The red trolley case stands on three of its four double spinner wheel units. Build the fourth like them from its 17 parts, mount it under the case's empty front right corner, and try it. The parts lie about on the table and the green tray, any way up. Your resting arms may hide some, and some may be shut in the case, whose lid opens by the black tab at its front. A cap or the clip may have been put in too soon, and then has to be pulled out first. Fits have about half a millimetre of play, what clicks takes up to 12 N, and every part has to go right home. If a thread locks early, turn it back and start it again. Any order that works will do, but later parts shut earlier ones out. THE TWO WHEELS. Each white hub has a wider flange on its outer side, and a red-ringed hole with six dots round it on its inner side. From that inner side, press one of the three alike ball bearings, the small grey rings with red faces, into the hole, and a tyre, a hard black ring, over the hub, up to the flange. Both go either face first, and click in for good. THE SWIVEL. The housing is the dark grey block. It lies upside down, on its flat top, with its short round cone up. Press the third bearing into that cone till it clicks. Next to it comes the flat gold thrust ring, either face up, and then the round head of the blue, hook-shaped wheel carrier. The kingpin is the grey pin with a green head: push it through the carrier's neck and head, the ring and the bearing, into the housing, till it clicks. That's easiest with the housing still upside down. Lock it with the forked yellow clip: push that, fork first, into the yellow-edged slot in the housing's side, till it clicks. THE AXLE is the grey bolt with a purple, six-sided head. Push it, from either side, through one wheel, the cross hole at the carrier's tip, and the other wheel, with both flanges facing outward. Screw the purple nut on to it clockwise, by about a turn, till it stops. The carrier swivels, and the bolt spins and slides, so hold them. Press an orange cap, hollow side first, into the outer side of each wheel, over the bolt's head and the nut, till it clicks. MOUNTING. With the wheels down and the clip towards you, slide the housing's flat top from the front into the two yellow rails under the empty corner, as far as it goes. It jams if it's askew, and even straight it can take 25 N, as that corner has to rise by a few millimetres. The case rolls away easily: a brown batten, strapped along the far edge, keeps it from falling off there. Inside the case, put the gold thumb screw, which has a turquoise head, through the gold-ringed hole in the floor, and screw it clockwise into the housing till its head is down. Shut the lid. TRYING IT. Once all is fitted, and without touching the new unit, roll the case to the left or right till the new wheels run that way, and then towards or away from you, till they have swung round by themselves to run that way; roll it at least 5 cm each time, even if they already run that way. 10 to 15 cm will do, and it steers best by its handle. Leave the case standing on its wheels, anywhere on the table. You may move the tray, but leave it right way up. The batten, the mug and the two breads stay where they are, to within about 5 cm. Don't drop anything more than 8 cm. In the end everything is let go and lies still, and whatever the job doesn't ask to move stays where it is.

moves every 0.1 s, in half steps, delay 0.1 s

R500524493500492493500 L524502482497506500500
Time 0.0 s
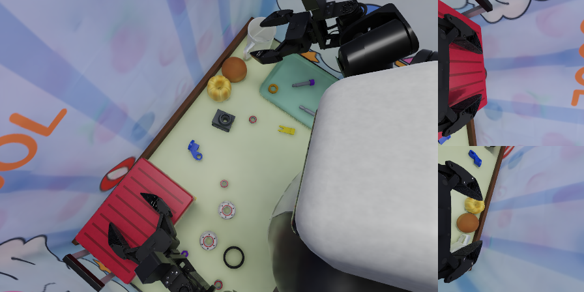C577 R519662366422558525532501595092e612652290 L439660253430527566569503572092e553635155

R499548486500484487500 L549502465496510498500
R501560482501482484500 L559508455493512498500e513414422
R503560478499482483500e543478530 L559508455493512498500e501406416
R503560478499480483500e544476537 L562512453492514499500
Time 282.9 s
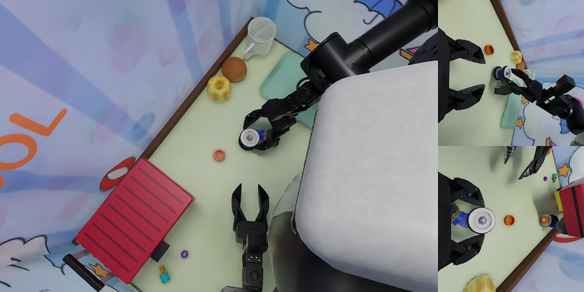C577 R522704303445578471454501589067e620603354 L523697266505538592600500494050e511623134

R505506504502502499512 L467502447494470509488
R506504501500500497510 L484504457495480504491
R509472506 L488506461495484504500
R511440511 L474504457496478508500
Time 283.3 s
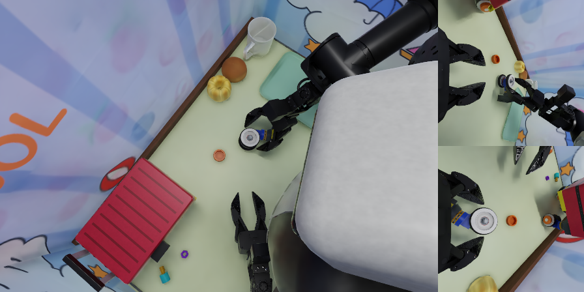C577 R524704304446579471455502589078e620600355 L517697259488540591599505511039e513619131

R512432516503498500500 L479506453493478508500
R508454537510486493460 L473506445493474508500
R502470559517474487460 L467504437493468510500
R491478550515484493466 L482506456495480506500
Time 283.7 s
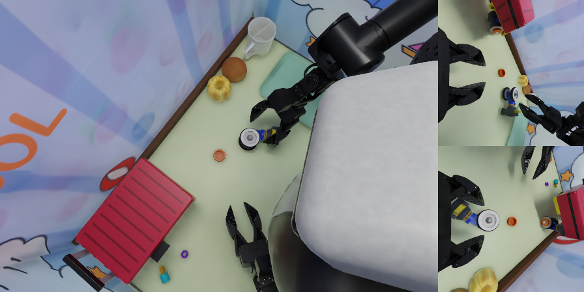C577 R528695310455584471446500584052e621591357 L510697248467543584594513530039e516615129

R486482548512484493485 L483506458495478504500
R500490556513474485500 L463504445494468509500
R485488549512484493500 L481506459496478505500
R485488547512484493500 L478508461496478501500
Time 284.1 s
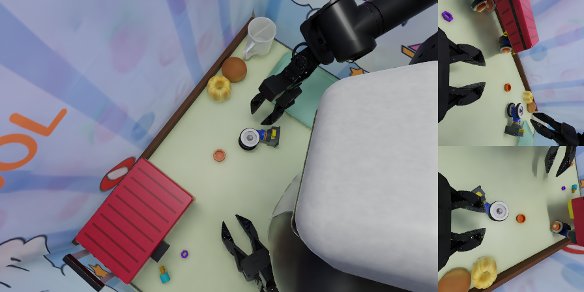C577 R527693320464590473436497577038e618592358 L506698239452543576588517545039e521613128

R498490557516474485500 L461508452494468499500
R490486576521472484500 L456510446495462496500e547490499
R491486570518472484500 L457510450495462494500e550494502
R492488569518472484500 L454512452496460491500
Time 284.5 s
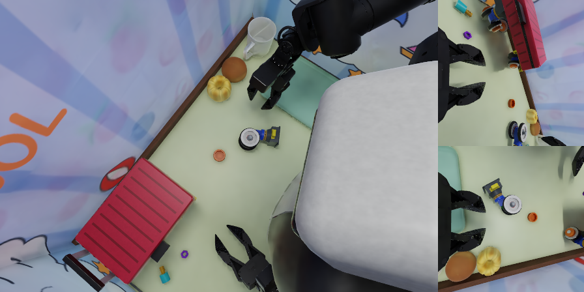C577 R528691333482596479421499562038e615597358 L498700229436547561575517564039e528612128

R494490570518472484500 L452510461499462488500
R493494540511482491500 L453512465499464486500
R494498512 L453512468499464486500
L452510474501464484500
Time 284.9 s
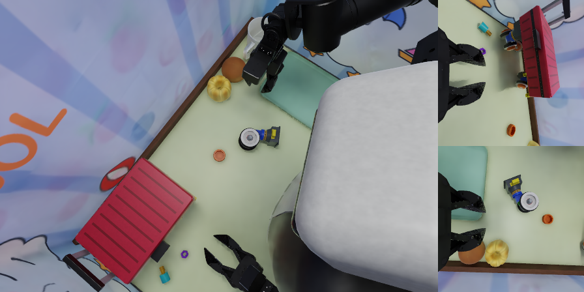C577 R527690342492599485414500551038e611600359 L489703221428555542556512582039e534612129

L453510475502466483500
L450508478502466483500
L450508478501466482500
L454504482503470485500
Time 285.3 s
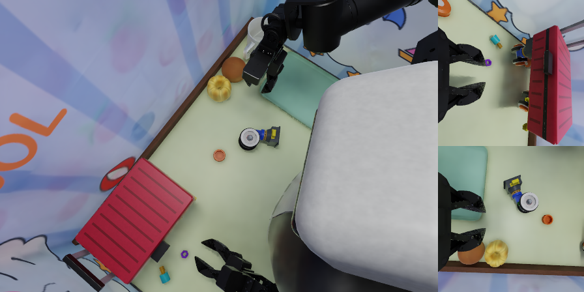C577 R527690341491598485414500551038e611600359 L481707216429566524536505593039e537614131

L456502486501474489500
L466504486500478490500
L476498495502488496500
L482500496502490496500
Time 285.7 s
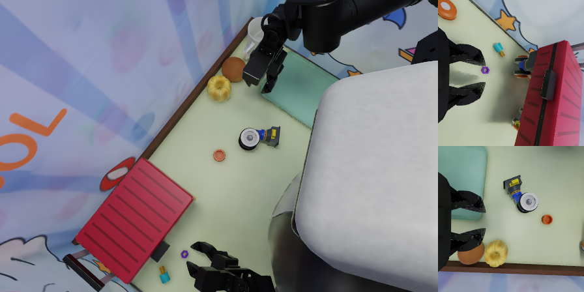C577 R527690341491598485414500551038e611600359 L475708213431571514523502597039e538617132

L485504494501490494500
L481502495502490496500
L484502495500492497500e512508509
L486500495500492497500e512510509
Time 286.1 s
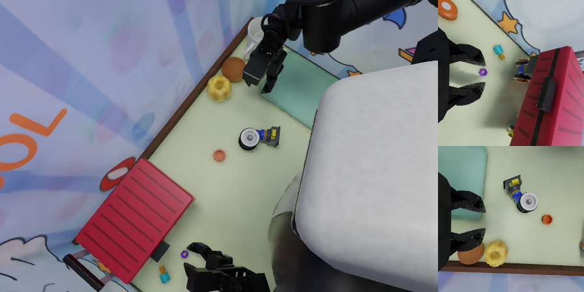C577 R527690341491598485414500551038e611600359 L473709212433574510516501599039e539618134

L486500495502490496500
L485500494500492497500
L486500495500494497500
L492500499
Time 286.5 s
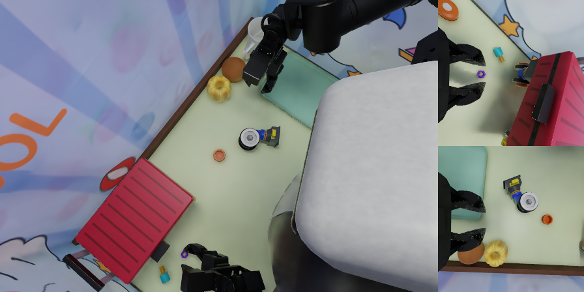C577 R527690341491598485414500551038e611600359 L471709210435576507510500599039e540620135

L496498501
hold
hold
Re490472510
Re482450519
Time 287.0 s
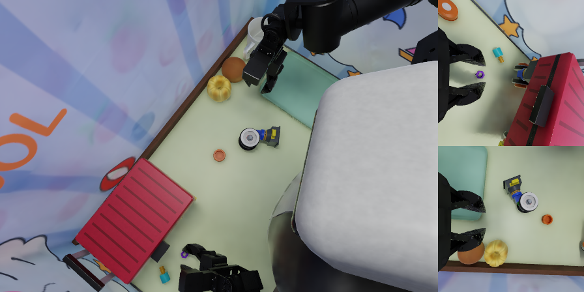C577 R527690341491598484414500551038e611599360 L470709210435576507510500600039e540620135

R502496509e479442519
R500496507e476440518
R502498506e473430518
R501498504498506501500e466414518
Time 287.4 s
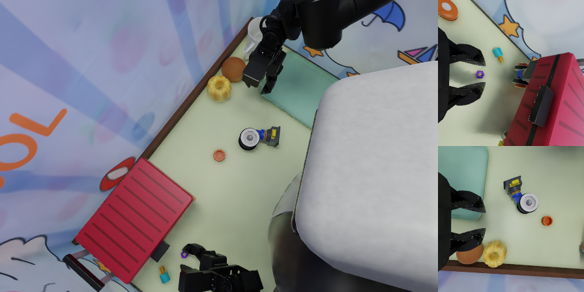C577 R527690341492599485413501549038e607592362 L470709210435576506510500600039e540620135

R502498506498506501500e455396520
R503498508498506501500e443378518
R507498515500508500500e434360515
R510496520503510500500e424342513
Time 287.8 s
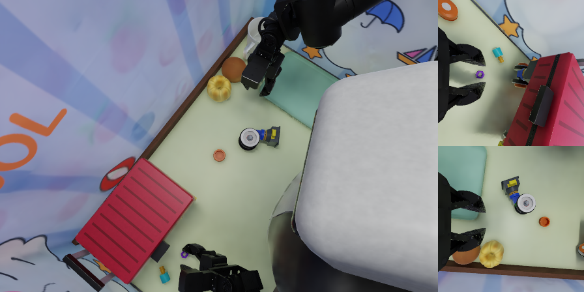C577 R526690338492598483412501547038e604589364 L470709211435576506510500600039e540620135

R513496527503510500500e415326507
R519494538504514499500e406314502
R525492549506516498500e409312497
R529490564510520497500e424324493
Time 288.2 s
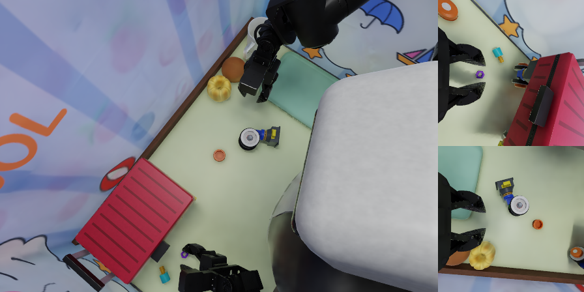C577 R523691333492597479410502543038e598584365 L470709211435576506510500600039e540620135

R531486577513522497500e440338488
R534484587513526497500e456354486
R534484590513526497500e472372483
R531482590514526499500e485392484
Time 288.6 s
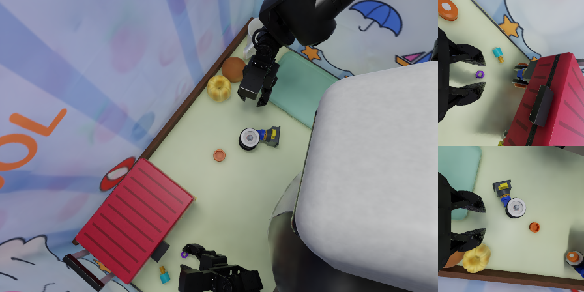C577 R524692331493597478409503541038e591575366 L470709211435576506510500600039e540620135

R526482583513526500500e496414485
R521484570510522500500
R514488555508518501500
R510490536504516502500
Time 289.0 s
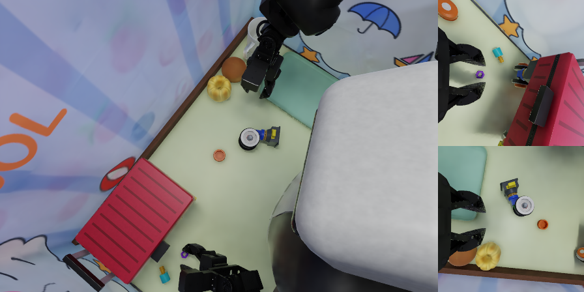C577 R526691338493598483411502545038e588566365 L470709211435576506510500600039e540620135

R509492531504516502500
R509492528504514502500e511476494
R508492527502514503500
R509492528502514503500
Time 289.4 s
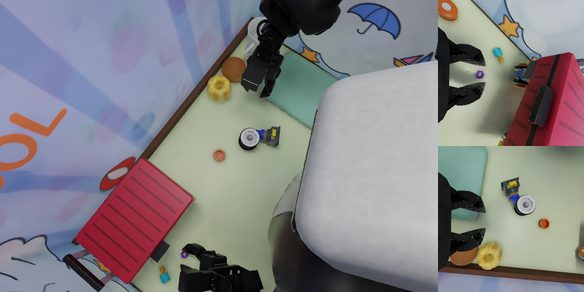C577 R526691338493598483411502546038e588565365 L470709211435576506510500600039e540620135

R506492528504510502500
R503494518503506500500
R502496509
R502500506
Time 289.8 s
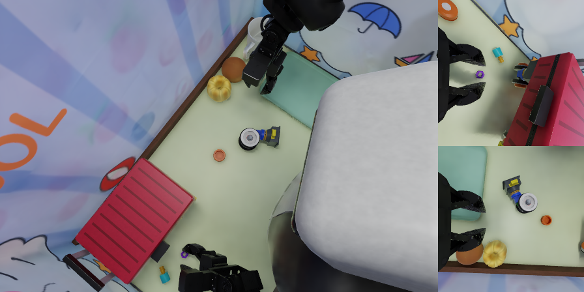C577 R527690341492598484414501550038e589563364 L470709211435576506510500600039e540620135

R501500504
hold
hold
hold
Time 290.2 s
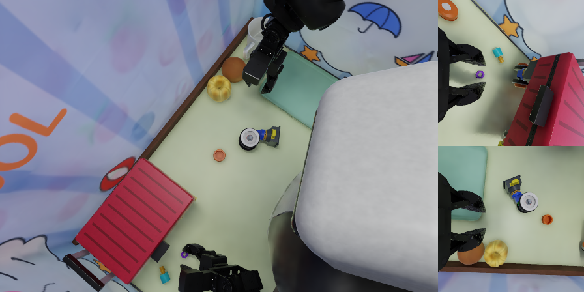C577 R527690341491598485414500551038e589563364 L470709211435576506510500600039e540620135

hold
hold
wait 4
R500500500502490499500 L498514501
R500500500504482499500 L500524503500498500500
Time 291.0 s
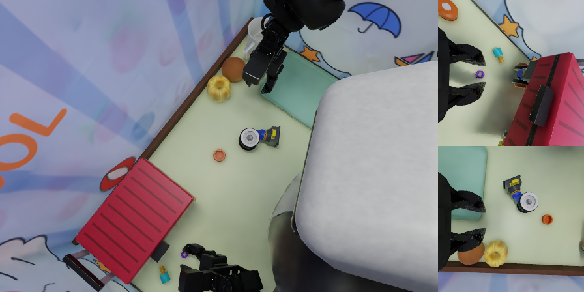C577 R527690341492598485413500549038e589563364 L470710211435576507510500600039e540621135

R501500502504482499500 L500526503
R503500498502484499500e504508502 L500520503500498500500
R502500499502490499500e510514503 L498512501
R500500497502490499500 L500510500
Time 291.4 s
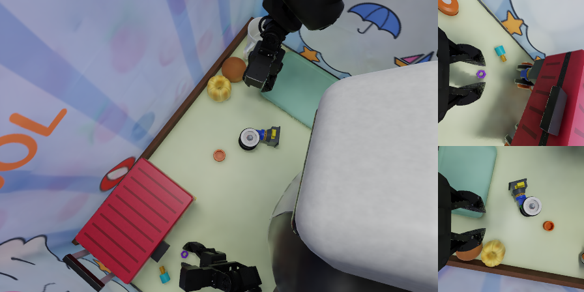C577 R527690342494599487408500539038e587562364 L470714211435576505508500600039e540623137

R502500496502486499500 L500510500
R500500497502486499500 L500512500
R503502500503486498500 L498512501
R501502502504486499500e504510502 L500512500
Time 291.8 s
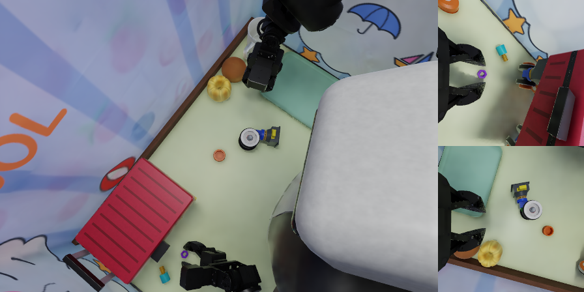C577 R527689341495599487405500531038e587562364 L470716211435576505508500600039e541624138

R503502500502490499500e512516503 L500510500
R501500494502480499500 L500504500500500500470
R500500497506466498500 L500500500500500500470
R503500500506478498500 L500500500500500500477
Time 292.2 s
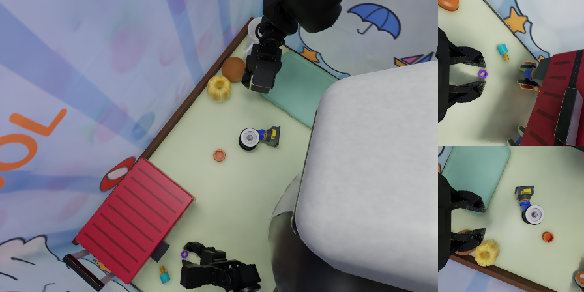C577 R527690341498599490401500514038e586563364 L470717211435576505508500600022e541625139

R502500503502494499500 L499500498500500500488
L499500498500500500488
L499500498500500500488
hold
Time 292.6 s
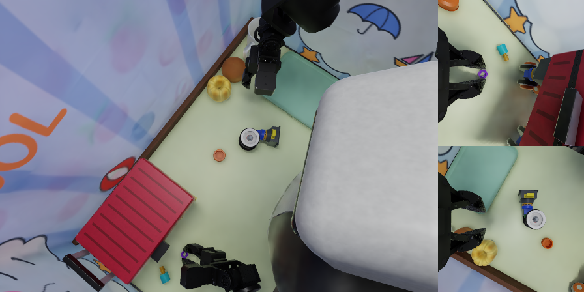C577 R527690342499600491401500512038e585562364 L470717211435576505508500600022e541625138

hold
R502500499500488500500 L506472508501504504490
R502500499501476502500 L511444517500508507490
R501502502503474500500 L513440520502510506490
R502502503503470500500 L523458533503520510490
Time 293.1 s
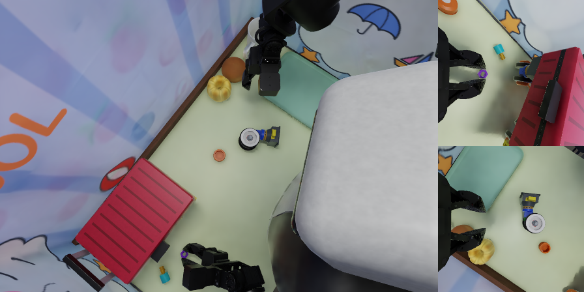C577 R527690341499600491400499498038e584561364 L471709214432573509512500599022e541622136

R500500503501464502500e510512503 L534474547503530518490
R502500503501462502500e514516505 L545486556503532518490
R498502501500462503500 L549490554503532518490
R498500501501460502500 L545488556505534516490
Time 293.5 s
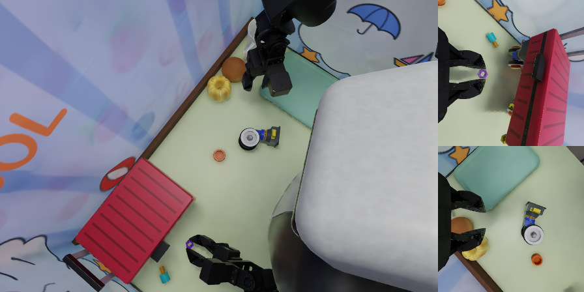C577 R527689341500600492403498474038e584562364 L476704223427564524531500595022e540619134

R501502504503462500500 L543488556503534518490
R501502502501462502500e497510502 L539486558503534518490e497506502
R501502502501460502500e500514503 L540488562504534515490e495508504
R497502500501462502500 L536488563503534513490
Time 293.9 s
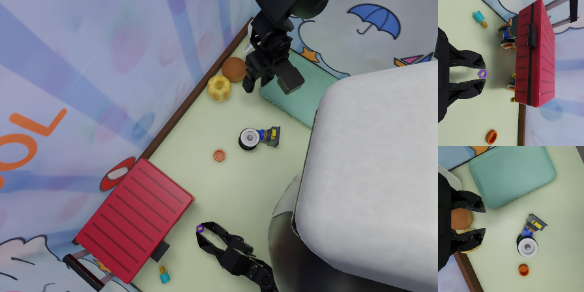C577 R528690342501600493415498447038e582561364 L485701235428554543553503585022e538620134

R497500500501462502500 L533488566500536513490
R498500501500476500500 L519494541499522508490
R498500501500478500500e497508502 L515494546498520504490
R497500500501470502500e496508501 L520494563498530504490
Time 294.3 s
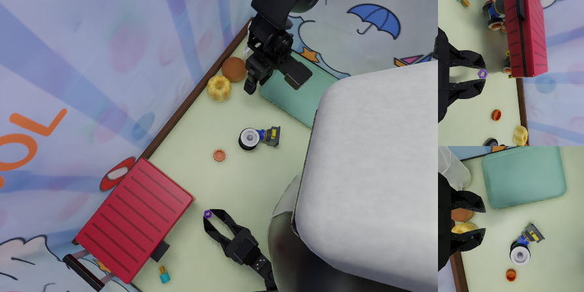C577 R528689342503600494431498428038e579561364 L491700246436550558570508571022e534622135

R497502500500478503500 L512488551501524504490
R497500500501476502500 L509492551497522502490
R500500500501468502500 L514496565492528499490
R498500497500476500500 L505488556496522501490
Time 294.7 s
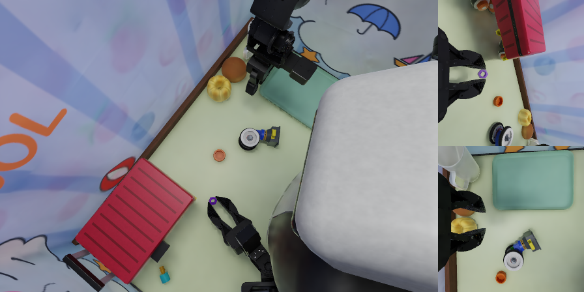C577 R528690342502600495447497415038e578562364 L494699258448552568583511555022e529626137

R497500500500476500500 L503490556497522500490
R499500498501468502500 L510498566492528496490
R500500500501476502500 L501492557494522499490
R500500497500476500500 L501488560496522498490
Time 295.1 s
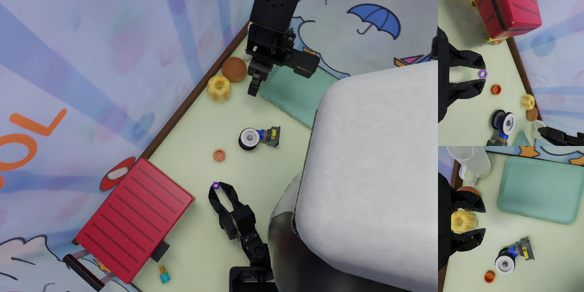C577 R527690342502600496463498407038e574560363 L495698269460555573591512541022e523633141

R499500498501468502500 L510498568492528496490e475548547
R496500498501474502500 L501488560496520498490e480542543
R499500496498474501500 L499488561496520498490
R499500496498468501500 L510496568492528496490
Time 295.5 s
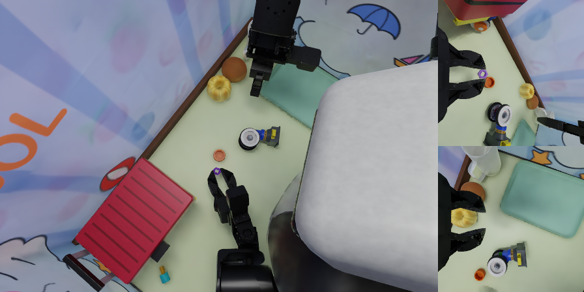C577 R527690342502600497482497402038e572559362 L498700279476562575597510523022e517641150

R500500497500476500500 L499488561497520500490
R499500496501476502500 L502488562496522498490
R502502496501468502500 L510500566489528496490
R501500494500474500500 L498490560494522499490
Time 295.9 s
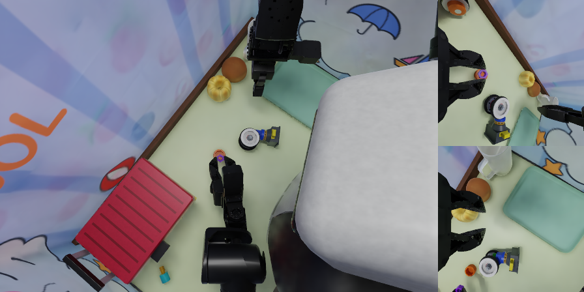C577 R527690342501600498499498400038e571559362 L500700289489566574599508507022e510647160

R499500496500476500500 L500490563497522500490
R500500497500468500500 L508500567490528497490
R501500494500474500500 L502494559494522499490
R499500496501476502500 L502490562494522499490
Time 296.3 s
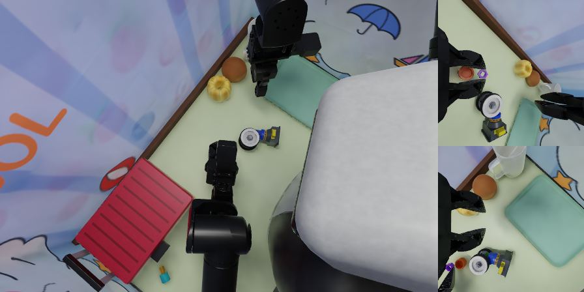C577 R527690342501600499521499402038e569558361 L500698303504570571599507488022e497652178

R500500497500468503500 L510502566489528496490
R502498496498476501500 L501494560494522499490
R500498497500476500500 L501502557494522499490
R500500497500468500500 L512514561492528496490
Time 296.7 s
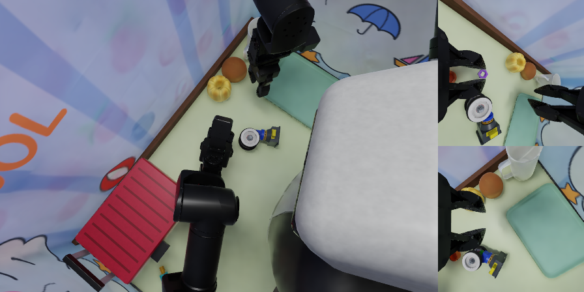C577 R527690342500600499537499407038e569557361 L502699312516574566596503473022e488651192

R499500496500474500500 L503508556494520499490
R502498496500490500500 L503530530496510501490
L513548513
L510546503
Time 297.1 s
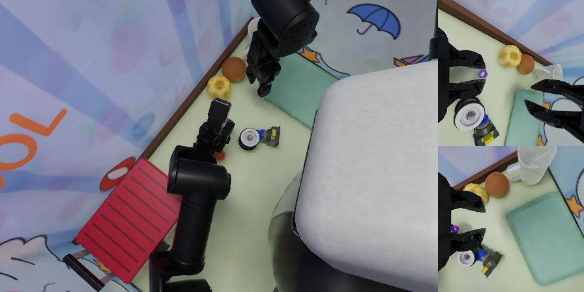C577 R527690342500600499549500413038e568557361 L504705321525576560592500461022e482648202

L508536501
L505532504
L506532501
L506526501
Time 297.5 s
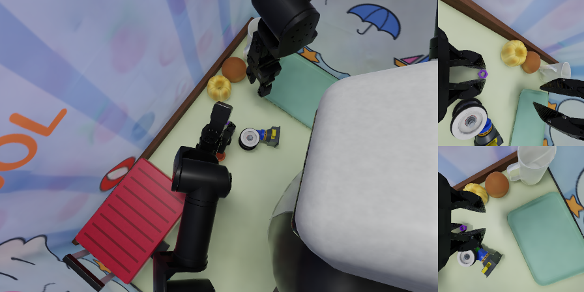C577 R527690342500600499549499413038e568556361 L505711321525576560592500461022e484649203

L506518501
L504514502
L501512502
L503512500
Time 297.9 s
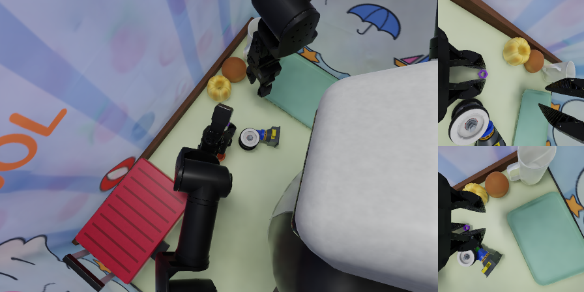C577 R527690342500600499549499413038e568556361 L506714321525576560592500461022e484649203

L503512500
L503514500
L501512502
L501506502
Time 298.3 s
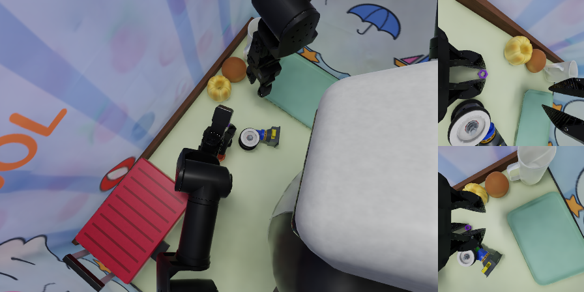C577 R527690342500600499549499413038e568556361 L506716321525576560592500461022e485650202

hold
hold
hold
L501500502500502500514
L501500502500502500511
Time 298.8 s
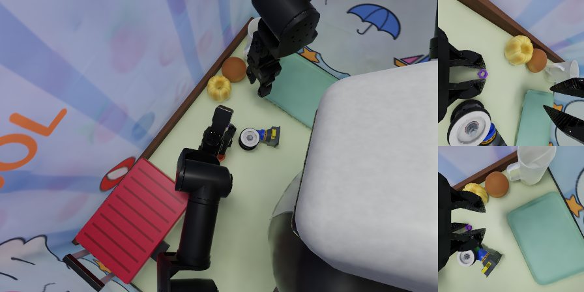C577 R527690342500600499549499413038e568556361 L506717321526576560592500461022e485650203

L498500501501500502509
hold
hold
hold
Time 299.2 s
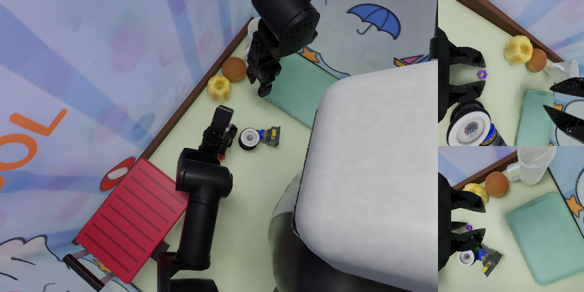C577 R527690342500600499549499413038e568556361 L506717321525576560592500461031e484649202

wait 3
L495470496
L491442492
L484422495
L488446497
R492504496500492500500 L488448497
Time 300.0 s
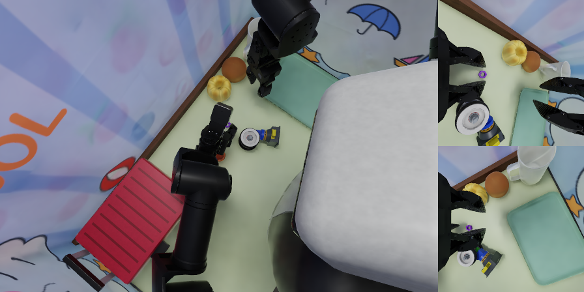C577 R527690342500600499549499413038e568557361 L505707319525576560592500461031e482648202

R482508493500482500500 L490438490
R477510490500476500500 L485422494
R484506492500486500500 L490446497
R480508487500480500500 L515468486516492495540
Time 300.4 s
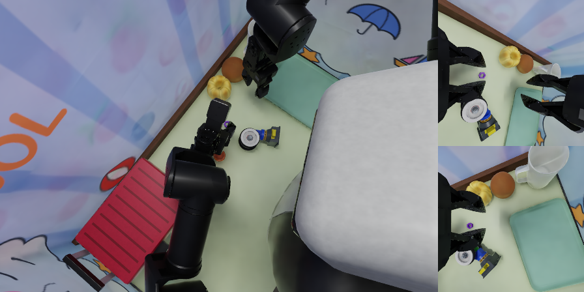C577 R524691341500600500558500419038e564557360 L503695318525576560592500461031e481647200

R471514485500470500500 L538480471528484491540
R459522473500464500500 L556498457531482488537
R456528463500466500500 L557504459531482488520
R458534452500474500500 L552510460524484489509
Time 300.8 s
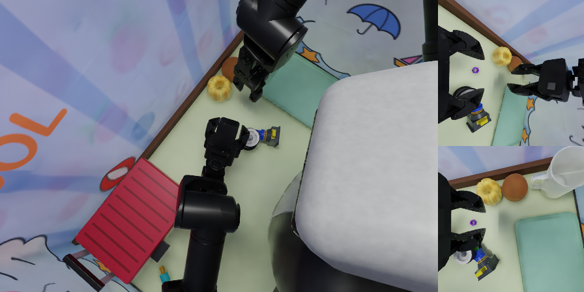C577 R517695336500600500576500435038e554558356 L511690313521557579596503472075e491650182

R461538446500480500500 L545510463521486491500
R464536447497484500500 L537506472520488493500
R469534453497486500500 L535514470517490492500
R474530462500488500500 L532512476515490493500
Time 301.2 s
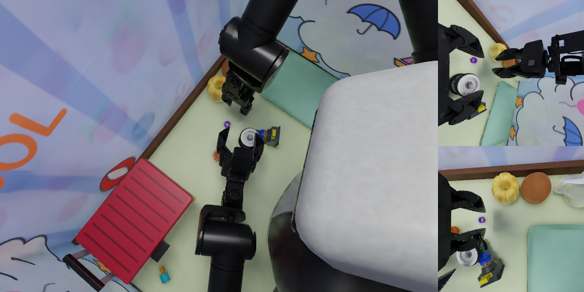C577 R511701328500600500582500443038e543563352 L518690309517544588598502480078e501650168

R476526465500488500500 L529512478511492494500
R481520472500490500500 L522510483509494496500
R485516477500492500500 L516508488508496497500
R491510484 L510510490
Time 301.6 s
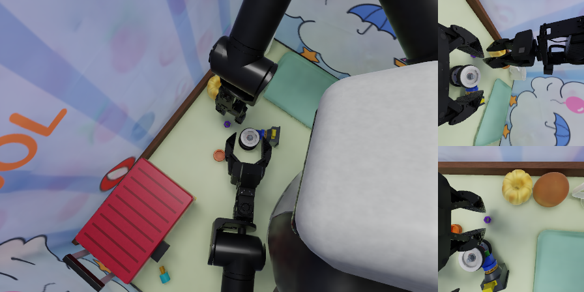C577 R507705321501600500586500449038e536567348 L523691305513535593599500486078e506648162

R494512492498492501500 L504506495
R496516498498490501500
R502516499500490500500
R500514497500490500500
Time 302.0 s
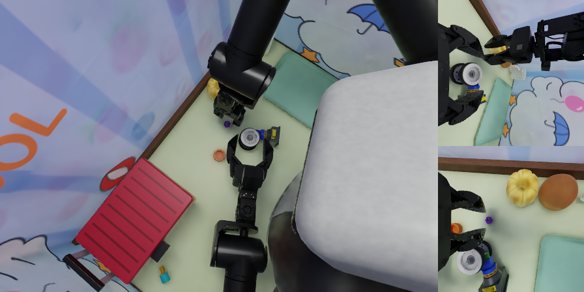C577 R506708321500600500589500455038e535569347 L524691305513535593599500486078e507648161

R499512496499490498500e502520506
R500514497499490498500e503522508
R498514494500492500500
R499508496
